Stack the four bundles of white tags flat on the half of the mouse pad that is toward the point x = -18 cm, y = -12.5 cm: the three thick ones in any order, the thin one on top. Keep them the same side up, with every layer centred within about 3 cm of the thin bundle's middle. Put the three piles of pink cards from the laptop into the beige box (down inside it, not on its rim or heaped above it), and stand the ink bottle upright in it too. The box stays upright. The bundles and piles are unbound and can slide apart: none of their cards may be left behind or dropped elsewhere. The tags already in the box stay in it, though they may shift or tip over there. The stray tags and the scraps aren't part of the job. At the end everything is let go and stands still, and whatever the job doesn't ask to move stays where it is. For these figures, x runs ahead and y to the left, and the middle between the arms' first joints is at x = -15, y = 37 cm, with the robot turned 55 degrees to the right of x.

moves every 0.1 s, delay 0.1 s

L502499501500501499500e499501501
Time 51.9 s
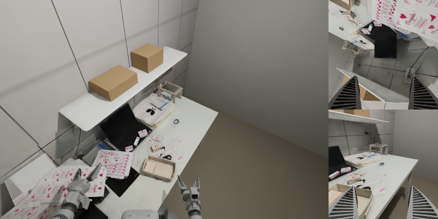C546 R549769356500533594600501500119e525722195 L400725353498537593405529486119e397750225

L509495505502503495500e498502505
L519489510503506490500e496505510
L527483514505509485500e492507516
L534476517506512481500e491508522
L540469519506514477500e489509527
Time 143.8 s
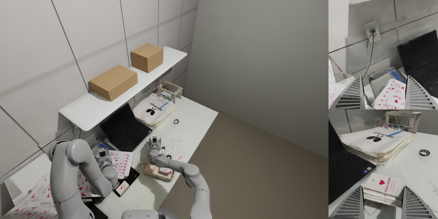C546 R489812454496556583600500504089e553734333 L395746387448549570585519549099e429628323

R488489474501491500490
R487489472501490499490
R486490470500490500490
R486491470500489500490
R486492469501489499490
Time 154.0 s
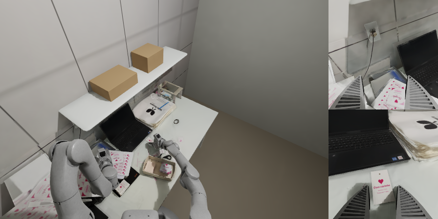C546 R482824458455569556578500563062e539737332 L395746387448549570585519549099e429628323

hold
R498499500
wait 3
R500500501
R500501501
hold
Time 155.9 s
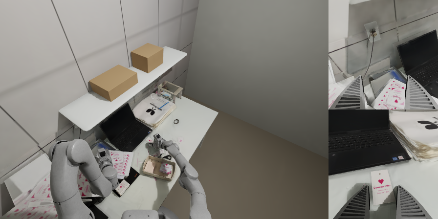C546 R482824458454569556577500563062e538737332 L395746387448549570585519549099e429628323

hold
hold
R502502500
R502502500
R502501500
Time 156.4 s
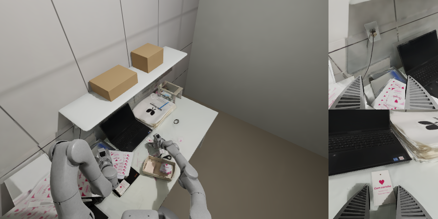C546 R482824458454569556577500563062e537736332 L395746387448549570585519549099e429628323

R500501500
hold
hold
hold
hold
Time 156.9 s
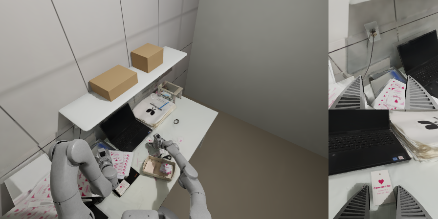C546 R482824458454569556577500563062e537736332 L395746387448549570585519549099e429628323

hold
R500500500500500500495
R500500500500500500495
R500501500500500500495
R500501500500500500495
R500500500500500500495
R500501500500500500495
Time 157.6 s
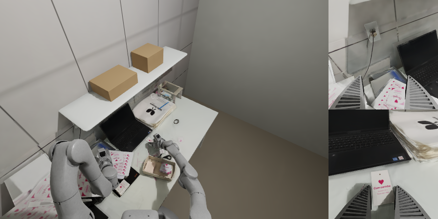C546 R482824458454569556577500563052e537736333 L395746387448549570585519549099e429628323

R500501500500500500495
R501501500500500500495
R501500499500500500495
R501500499500500500495
R501501499500500500495
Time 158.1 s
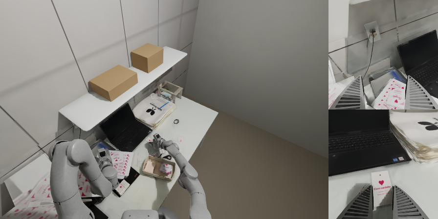C546 R482824459454569556577500564043e537736332 L395746387448549570585519549099e429628323

R501501499500500500495
R501501499500500500495
R501501499500500500495
R500501500499500500495
R500501500499500500508e496499501
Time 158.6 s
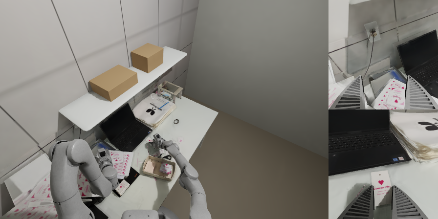C546 R482824458454569556577500564041e538737332 L395746387448549570585519549099e429628323

hold
hold
hold
R501498499
R501496499
R501492499
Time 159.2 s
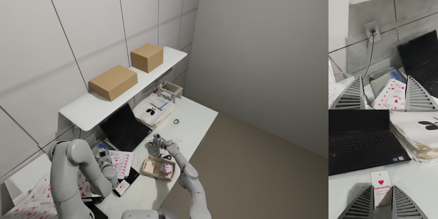C546 R482823458454569556577500564041e539736333 L395746387448549570585519549099e429628323

R501488499
R502482498
R503479497
R503487498
R502496500
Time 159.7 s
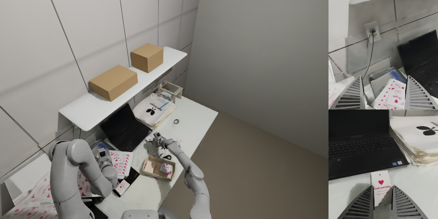C546 R483816457454569556577500564041e546736332 L395746387448549570585519549099e429628323

hold
hold
R499498500
R499498500
R498498500
hold
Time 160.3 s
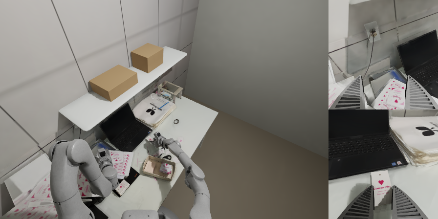C546 R483816457454569556577500564041e547737332 L395746387448549570585519549099e429628323

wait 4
R493498496501498501500e502502499
R473492485501491502500e503502498
R448486467502481502500e504502498
R429480447503472502500e506503497
R420477425503466503500e508504496
R422478403502461502500e510505495
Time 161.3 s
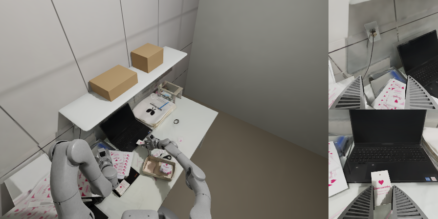C546 R455808436434566536548501588041e549738331 L395746387448549570585519549099e429628323

R433481385502459501500e510505495
R450484376501459499500e511505494
R470490376501460498500e510504495
R487493386501464497500e509503495
R500496404501470496500e508503496
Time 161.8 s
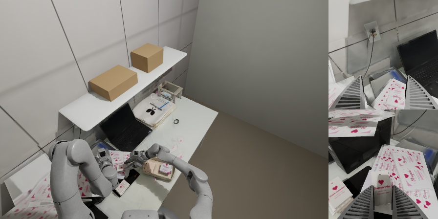C546 R432801375427567485479499598041e553740329 L395746387448549570585519549099e429628323

R507498427501477497500e506502497
R507500457500486498500e504502498
R504502483500494499500e501501499
R501502496
R501502498
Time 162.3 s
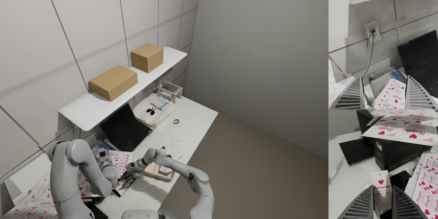C546 R434800356434569470459500591041e555740328 L395746387448549570585519549099e429628323

R501502498
R501502498
R501502498
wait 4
R500504500500493500500
R500508499500487500500
R498506504501485500500
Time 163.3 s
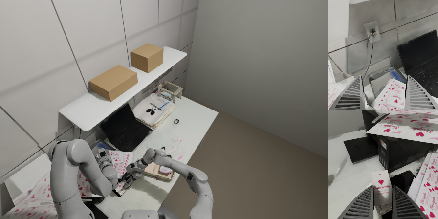C546 R435804354439569461447501585041e550739330 L395746387448549570585519549099e429628323

R498506504501484500500e465482517
R497508504501489501500e475484513
R496505508502495501500
R497505505
R498505501
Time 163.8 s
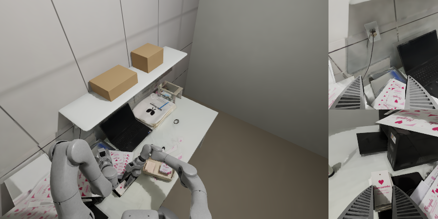C546 R434808355445570454436500577041e541735334 L395746387448549570585519549099e429628323

R499503501e501495503
Re502494504
R499498505500501500525
R499498504500501501525
R498498502500501501514
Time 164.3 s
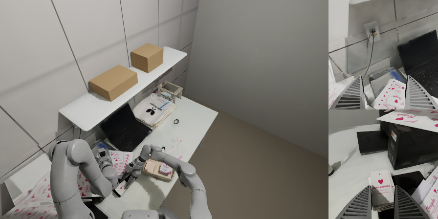C546 R434809354445570454436500576063e540734334 L395746387448549570585519549099e429628323

R498498502
R499499502
R500499502
hold
R501488502
R503476503
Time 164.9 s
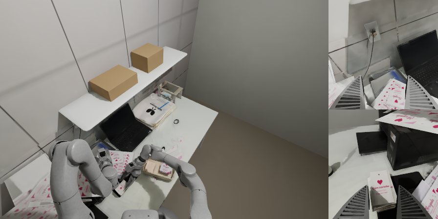C546 R434808354445569454436500577064e542732335 L395746387448549570585519549099e429628323

R507464507500500500507
R511459510500500500507e518472516
R508475508e513478512
R505491509
R501499501
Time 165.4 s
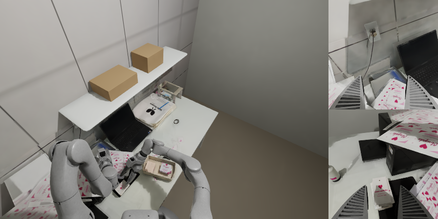C546 R437794358444569454436500577070e547726339 L395746387448549570585519549099e429628323

hold
hold
R500501498e501502499
R499503493498501502500e506507496
R499507487497503504500e513516490
R498509480495506506500e521525483
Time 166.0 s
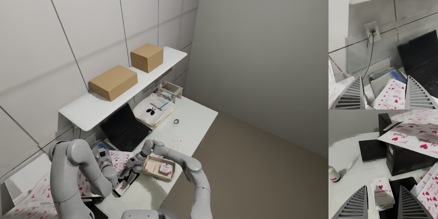C546 R436795355441566454438499578070e550729336 L395746387448549570585519549099e429628323

R501513475493508507500e527531475
R505516472493509508500e532534468
R509517471493511507500e536535460
R514517469493513506500e540533453
R520518467494513505500e542529446
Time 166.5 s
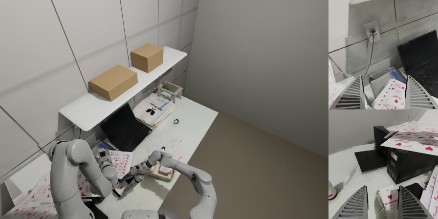C546 R437799344425552460453500588070e565742320 L395746387448549570585519549099e429628323

R525518466496513503500e543523441
R529518465497514501500e543515438
R532517461497513499500e543506437
R534515458498511498500e540498439
R534513456499509496500e537490443
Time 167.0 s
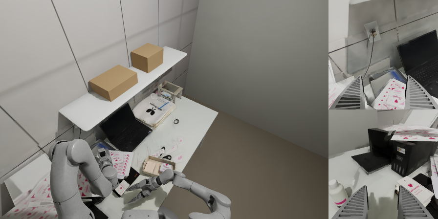C546 R451804327415549479477501597070e587747291 L395746387448549570585519549099e429628323

R532510454500506495500e533484448
R528507453500504495500e529479456
R523504454500503495500e525477463
R519501458501502495500e521477470
R514499463500500496500e516480478
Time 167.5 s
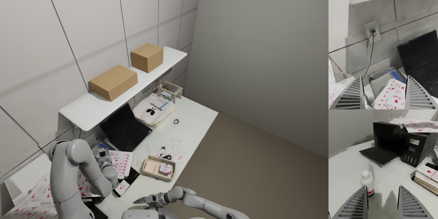C546 R462804310417555487484500599070e599740273 L395746387448549570585519549099e429628323

R510499471500499497500e511484486
R506500484e506490492
R503501493e503496496
R502502499
R501501501
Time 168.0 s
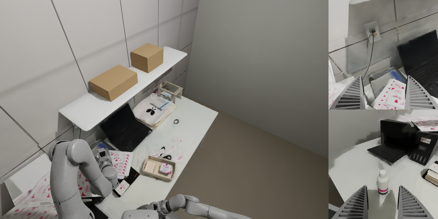C546 R464804301419557485483501599070e603735268 L395746387448549570585519549099e429628323

hold
hold
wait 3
R494506499
R487511497
R481512495
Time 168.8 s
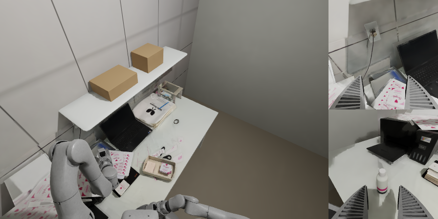C546 R462806301419557486483500599070e601738267 L395746387448549570585519549099e429628323

R479512496
R478513496
R478513496
R480511497
R482510497
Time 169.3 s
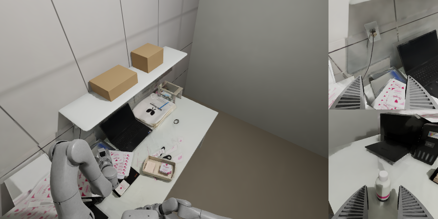C546 R452813299419557486483500599070e593748266 L395746387448549570585519549099e429628323

R486508497
R489506498
R494503499
R498501499
R500501499500500500494
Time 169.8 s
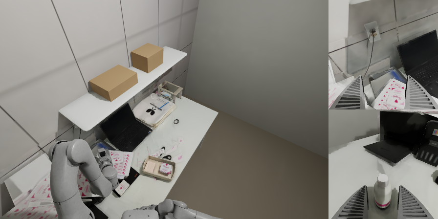C546 R448816299419557486483500599070e589752266 L395746387448549570585519549099e429628323

R500501499500500500494
R499500499500500500488
R499500498500500500488
R500500499500500500488
R500500499499500500488
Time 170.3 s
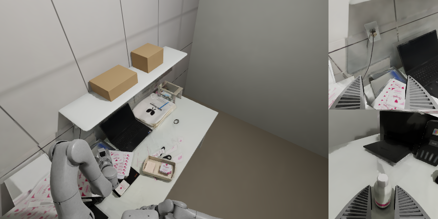C546 R448816299419557487483500599049e589752266 L395746387448549570585519549099e429628323

R499499499499500500488
R500500499500500500488
R500500499500500500488
R500499500500500500488
R500499500500500500488
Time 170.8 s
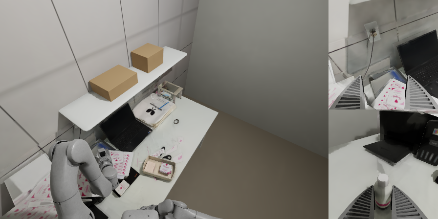C546 R448816298419557486483500599037e589752266 L395746387448549570585519549099e429628323

R500500500500500500494
R500500500500500500494
R500494500500500500494
R500489500500500500504
R500485501
